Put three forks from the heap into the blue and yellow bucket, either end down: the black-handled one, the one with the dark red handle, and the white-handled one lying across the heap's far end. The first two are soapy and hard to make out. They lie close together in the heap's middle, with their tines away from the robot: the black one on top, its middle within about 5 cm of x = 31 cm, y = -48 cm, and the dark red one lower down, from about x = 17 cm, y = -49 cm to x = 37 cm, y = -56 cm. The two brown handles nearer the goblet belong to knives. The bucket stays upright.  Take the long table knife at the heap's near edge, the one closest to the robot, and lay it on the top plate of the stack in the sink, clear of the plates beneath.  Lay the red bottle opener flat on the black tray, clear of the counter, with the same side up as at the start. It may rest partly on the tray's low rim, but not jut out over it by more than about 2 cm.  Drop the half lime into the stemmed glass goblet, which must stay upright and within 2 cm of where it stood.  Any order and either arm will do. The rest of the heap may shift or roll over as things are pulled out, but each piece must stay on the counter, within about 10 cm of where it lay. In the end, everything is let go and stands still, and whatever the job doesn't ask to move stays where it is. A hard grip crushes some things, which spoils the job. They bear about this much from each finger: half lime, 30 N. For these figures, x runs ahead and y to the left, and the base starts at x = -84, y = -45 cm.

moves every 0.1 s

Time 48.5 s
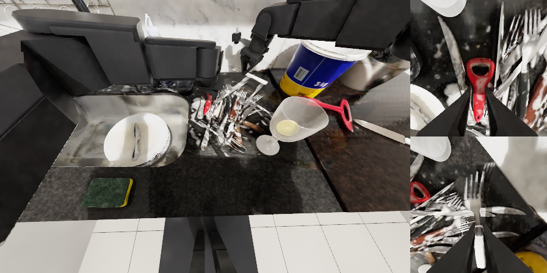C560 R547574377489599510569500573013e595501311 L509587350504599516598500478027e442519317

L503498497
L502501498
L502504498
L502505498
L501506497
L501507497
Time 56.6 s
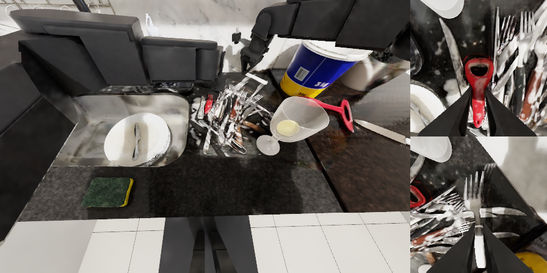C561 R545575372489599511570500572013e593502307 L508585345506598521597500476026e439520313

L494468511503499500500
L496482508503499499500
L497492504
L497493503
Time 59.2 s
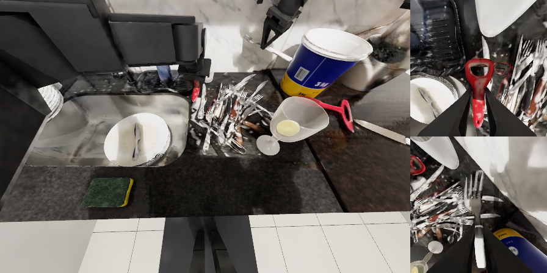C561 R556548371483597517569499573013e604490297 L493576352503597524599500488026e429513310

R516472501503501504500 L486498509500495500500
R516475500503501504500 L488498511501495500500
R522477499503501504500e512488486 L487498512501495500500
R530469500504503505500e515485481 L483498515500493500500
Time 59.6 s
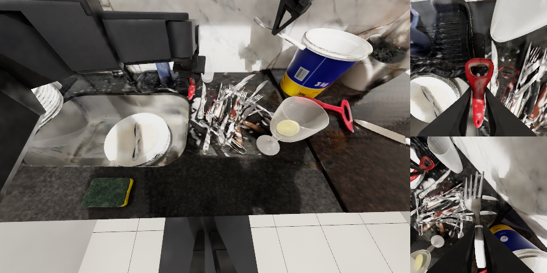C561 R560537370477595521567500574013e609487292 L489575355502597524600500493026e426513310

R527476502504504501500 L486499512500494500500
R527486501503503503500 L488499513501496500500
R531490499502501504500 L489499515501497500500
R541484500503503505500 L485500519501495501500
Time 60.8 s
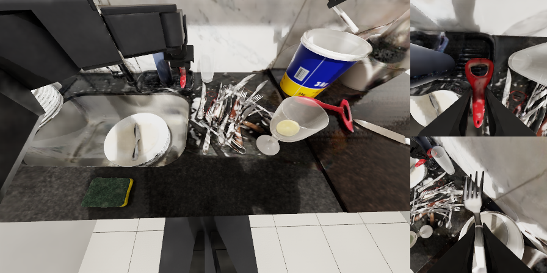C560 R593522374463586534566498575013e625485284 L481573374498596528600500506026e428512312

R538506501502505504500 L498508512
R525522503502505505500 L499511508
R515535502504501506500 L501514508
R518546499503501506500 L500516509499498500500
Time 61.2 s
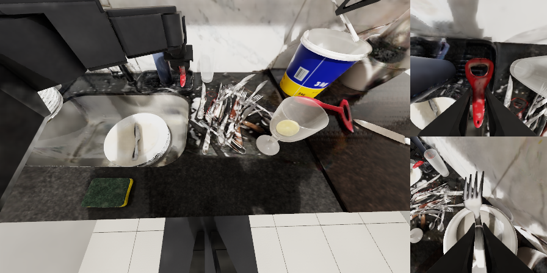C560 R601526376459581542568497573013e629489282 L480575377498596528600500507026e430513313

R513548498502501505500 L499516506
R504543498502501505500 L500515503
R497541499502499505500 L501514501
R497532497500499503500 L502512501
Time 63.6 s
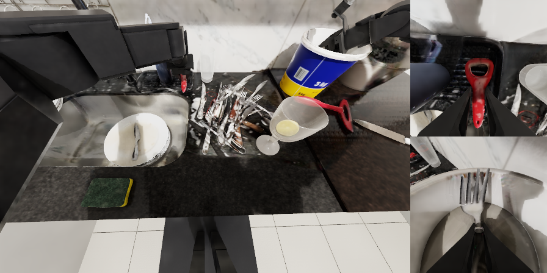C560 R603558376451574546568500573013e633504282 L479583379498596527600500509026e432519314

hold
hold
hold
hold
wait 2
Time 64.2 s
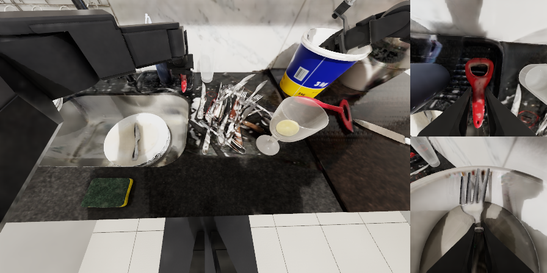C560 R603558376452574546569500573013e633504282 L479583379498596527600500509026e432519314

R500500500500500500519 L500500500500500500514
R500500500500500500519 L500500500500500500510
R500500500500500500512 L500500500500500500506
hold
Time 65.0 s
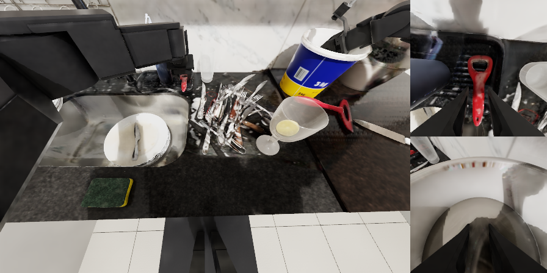C560 R605557374453577544569501572031e634503281 L480581376497596526599500510035e430518313

R504443493499503500500 L505447466506507500500
R500442493496506498500 L501447460510509500500
R490460491493504497500 L502465455506509500500
R485473491493503497500 L503475460505509500500
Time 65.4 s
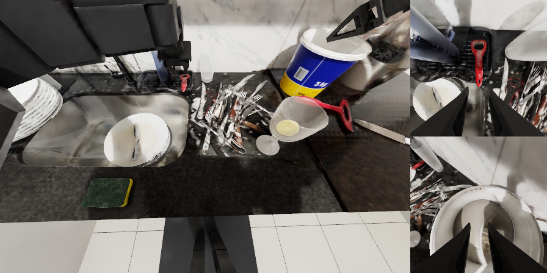C560 R606540371459582541576505565031e635497276 L481566362499594534600500503035e421509309

R485480491493504497500e500492496 L503474466505508500500e483490490
R486483494496501499500e500495498 L500478477504505500500
R480483496497501500500 L500479477504505499500
R481485496494505498500 L500477472504505500500
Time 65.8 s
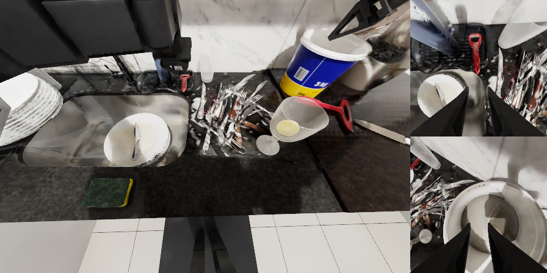C560 R604538367466588534581510557031e635495275 L482559353501592539600500497035e418506307

R473482494494503498500 L499471467506506500500
R477485497497500498500 L500478477505505500500
R468490496494501497500 L499490488502503500500
R461493493488506495500 L497497496
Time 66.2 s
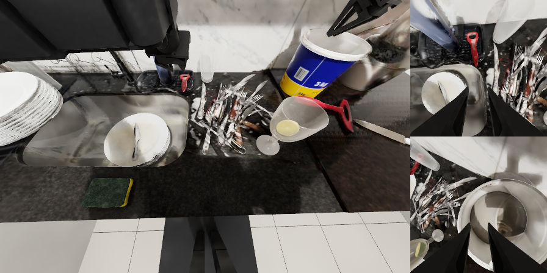C560 R598536365472592527588513547031e634492276 L482553346503591542600500492035e415503305

R464490495494501496500 L496497498
R461491496495499497495 L497497498
R464497493490505496495e479477515 L497497498
R465496495493503496500e478475514 L497497498
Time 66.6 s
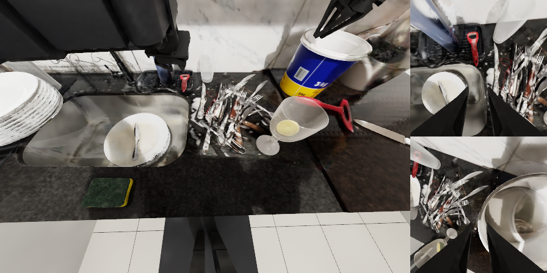C560 R589536362476595517591516538026e629488280 L482553346503591542600500492035e415503305

R461496495493501495500 L497497499
R462500492490505496500 L498497499
R465503494492503495500 L499498500
R462504493493501496500
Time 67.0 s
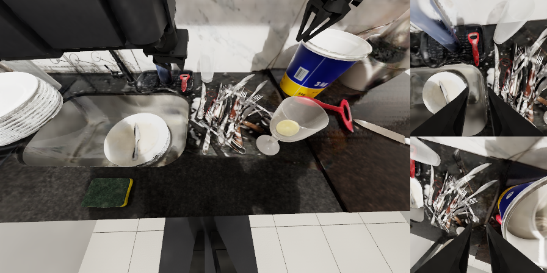C560 R575538359483598506595515528026e620482288 L481552346503590543600500493035e415502304

R463506492491504496500
R464508493491503496500
R461512492491502496500
R463514492491505496500
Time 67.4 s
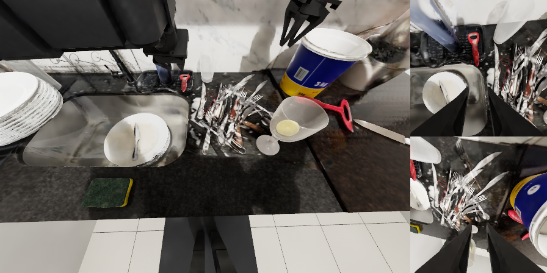C560 R563541357487599496598513517026e611479294 L482552346503590543600500493035e415502304

R463519491490504496500
R462521490489503496500
R463520491489504496500
R464519492490505496500
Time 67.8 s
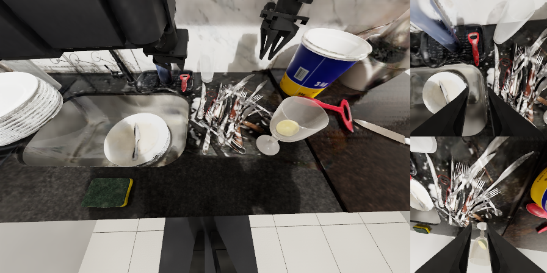C560 R550548352491598482599510507026e600481302 L482552346503590543600500493035e415502304

R465518494490506496500e469515523
R465518494490505496500e469518522
R462518495491505499500
R464518495491505498500
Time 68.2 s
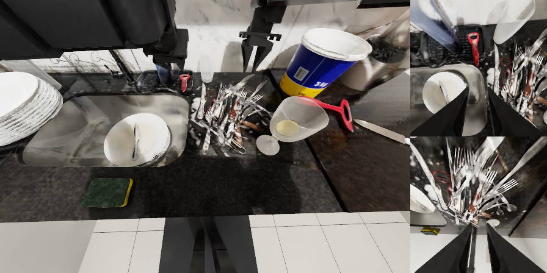C560 R539557349495595469600504496026e589487310 L482552346503590543600500493035e415502304

R469521497492505498500
R474524497492505498500
R483523498495503499500
R490518501498501499500
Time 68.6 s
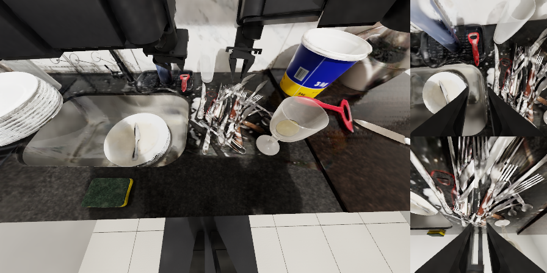C560 R532566348495592461600501490026e581493314 L481552346503590543600500493035e415502304

R494515501e496517506
R493513501499501500500e496516505
R490512498
R492506500
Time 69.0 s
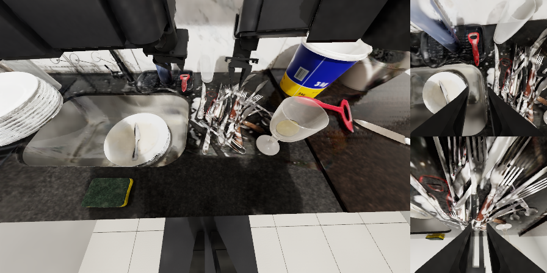C560 R533572347496591459599499489026e580498316 L482552346503590543600500493035e415502304

R492503502500500501500
R492505501
R492507500499500500500
R491506500
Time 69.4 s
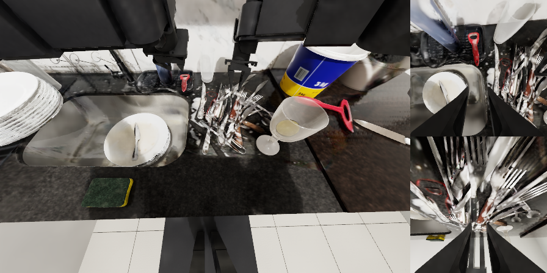C560 R532574348495591459599499488026e580500316 L482552346503590543600500493035e415502304

R491503501
R493500501
R494499500
R493499500
R493499500
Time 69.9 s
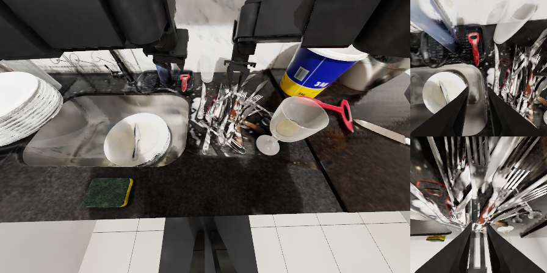C560 R532575348495591458599499488026e580500316 L482552346503590543600500493035e415502304

R493499500
R495499500
R497499501
hold
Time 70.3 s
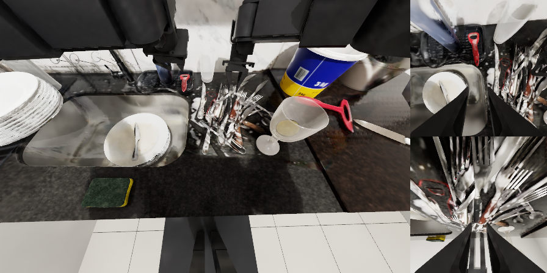C560 R531575348496591459599499488026e578500316 L482552346503590543600500493035e415502304

hold
hold
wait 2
R499504500500501500500
R498509501500502500500
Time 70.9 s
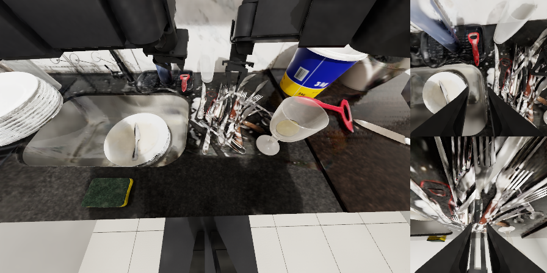C560 R530575348495591459599499488026e578501317 L482552346503590543600500493035e415502304

R498518500
R499524499
R500522499
R501517500
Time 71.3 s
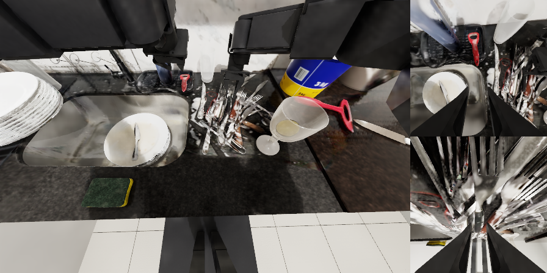C560 R530583348495591458599499486026e577506318 L482552346503590543600500493035e415502304

R501510501e503513501
R500508500e503511501
R499507499
R502505500
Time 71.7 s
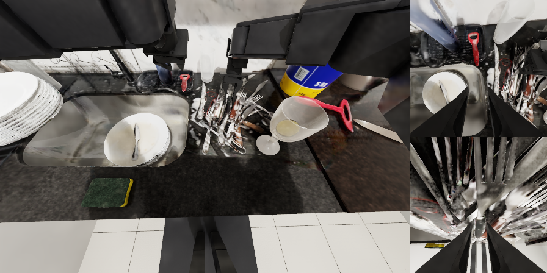C560 R530586348495591459599499487026e577509318 L482552346503590543600500493035e415502304

R502502501500501500495
R502502500500501500495
R502502499500501500491
R501501499499500500491
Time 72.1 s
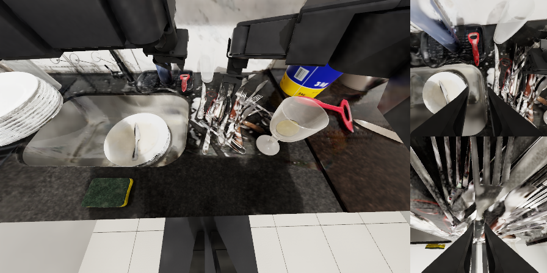C560 R530586348495591459599499486017e578510318 L482552346503590543600500493035e415502304

R501501499499500500491
R502502500500501500492
R502502500500500500495
R502501499499500500495
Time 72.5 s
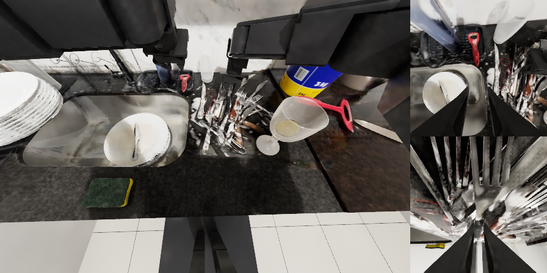C560 R530586348495591459599500486016e578510318 L482552346503590543600500493035e415502304

R501497499499500500505
R502492500
R503482502502500500500
R503472504503500499500
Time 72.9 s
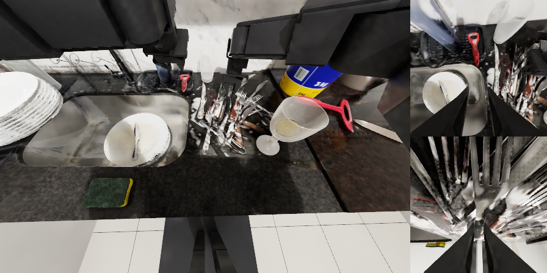C560 R529585347495590457599499486016e578508318 L482552346503590543600500493035e415502304

R505460507505499499500
R509451512508500499500
R509466509506500500500
R506484504
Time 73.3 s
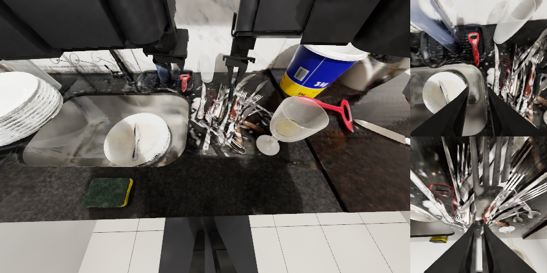C560 R531572350495593463599500486016e579500316 L482552346503590543600500493035e415502304

R503494501
R502496500
R503496500
R503496500
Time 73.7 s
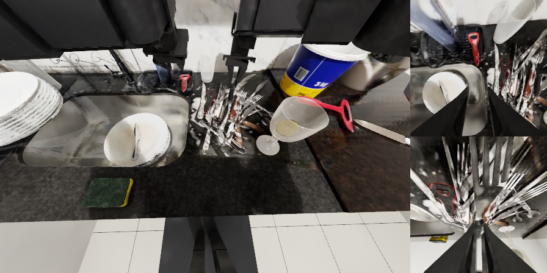C560 R531572350495593463599500486016e580500316 L482552346503590543600500493035e415502304

R503497501
R502498501
R501498501
hold
R500498501
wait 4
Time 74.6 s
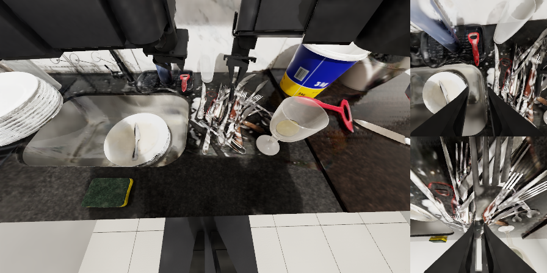C560 R531571350495593463599500486016e580500316 L482552346503590543600500493035e415502304

hold
hold
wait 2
R510479503504499499500
R521458505509499499500
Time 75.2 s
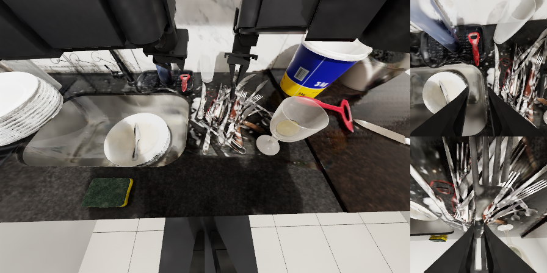C560 R533567350495594465599500487016e582497315 L481552346503590543600500493035e415502304

R529444508513499498500
R529446507513498498500
R529454505512497498500
R532457505511497498500
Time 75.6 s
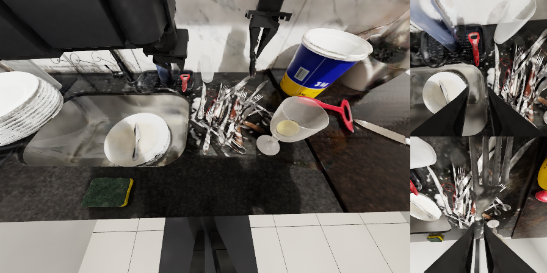C561 R542546350497599483599501488016e590482301 L479553342503590543600500491035e412503302

R540461508512498498500e523468472
R543463510513498497500e522471471
R541472508510499497500
R536483508509499499500
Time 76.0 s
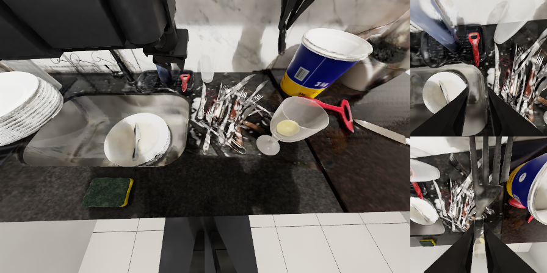C561 R557531355499600501600501492016e599473291 L479553342503590543600500491035e412503302

R534490508508499499500
R523494504505500499500
R523493506506499499500e510494488
R528495509507497499500e513496487
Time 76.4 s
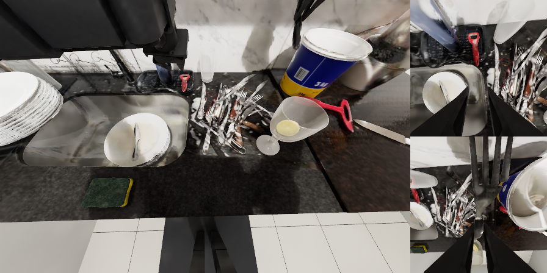C560 R569527362500599511600501497016e608471291 L481552346503590543600500493035e415502304

R538493508507500499500
R528496506505502500500
R527498508505501500500
R530498511507498499500
